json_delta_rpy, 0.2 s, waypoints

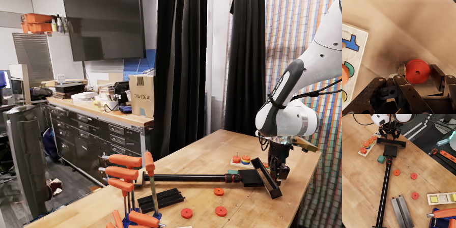R 358 -323 14, 0 0 -100, -65 76 0, 35. Camera 153 463 475, 68 -69 -25, -72 -70 -2

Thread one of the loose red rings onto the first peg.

{"arm": {"position": {"x": -0.4, "y": -0.2, "z": 2.7}, "grip": 0.00}}
